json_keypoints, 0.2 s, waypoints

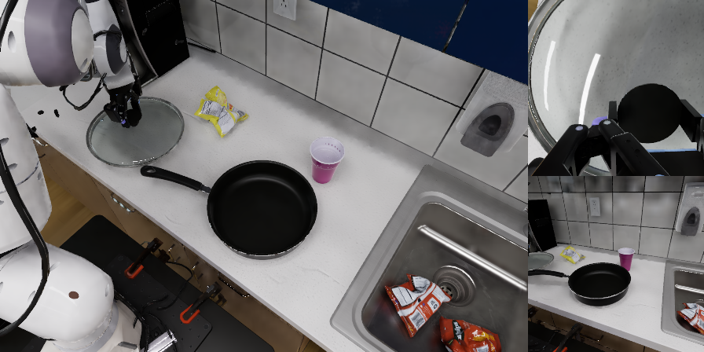R 432 346 114, -3 -1 -100, 95 31 -3, 59. Camera 38 -383 887, 47 33 -82, 58 -82 0
{"arm": {"points": [435.7, 347.1, 234.2, 394.6, 334.1, 115.5, 469.4, 358.7, 113.0]}}

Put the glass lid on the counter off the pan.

{"arm": {"points": [441.5, 356.3, 207.0, 423.7, 349.4, 87.0, 460.4, 361.3, 87.1]}}
